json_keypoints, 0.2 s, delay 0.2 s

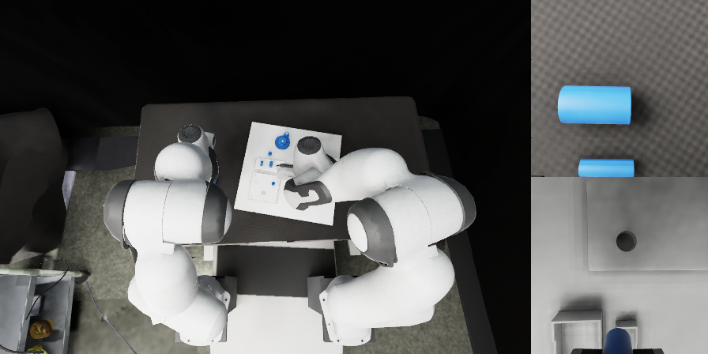R 399 -112 81, -8 -7 -99, -17 -98 8, 15. L 456 254 84, -1 0 -100, 99 -17 -1, 76. Camera 48 29 1173, 32 0 -95, 0 -100 0
{"right": {"points": [408.9, -104.7, 200.8, 401.9, -95.1, 80.0, 395.7, -129.9, 82.8]}, "left": {"points": [457.1, 253.3, 203.5, 503.8, 245.6, 83.2, 408.9, 262.1, 83.9]}}

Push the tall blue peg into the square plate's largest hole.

{"right": {"points": [405.5, -37.7, 200.4, 394.8, -37.6, 80.5, 391.4, -57.2, 82.4]}, "left": {"points": [440.6, 284.4, 209.1, 488.5, 274.9, 89.1, 392.2, 292.8, 89.2]}}
